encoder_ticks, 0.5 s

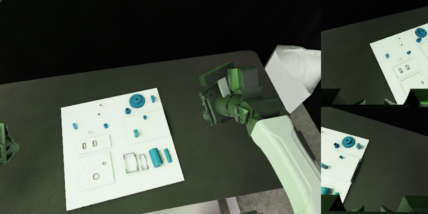R joints 0 77 68 -41 -14 -15, 336 -219 180, 62 25 -75, 35 -94 -2, 31. L joints 28 84 81 -55 32 38, 326 349 207, 64 -25 -73, -34 -94 3, 35. Camera 14 -4 827, 50 -9 -86, -19 -98 0
2053,2928,2818,1586,1888,1878,31,2367,3006,2965,1426,2407,2483,35

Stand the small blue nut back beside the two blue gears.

2039,2896,2833,1556,1869,1863,31,2367,3006,2965,1426,2407,2483,34
